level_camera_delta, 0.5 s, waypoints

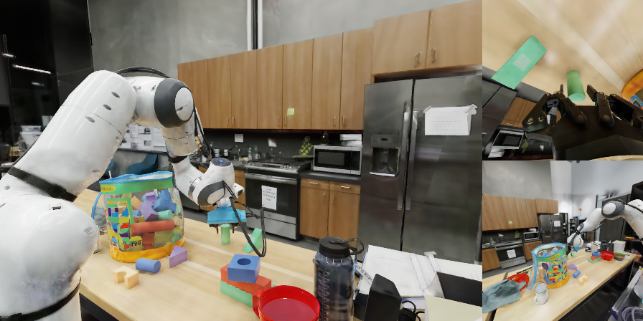R -75 435 1054, -1 90 43, -100 1 -5, 60. Camera 490, 0 14 99, 100 3 0

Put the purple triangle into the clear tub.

R475429478500500500501
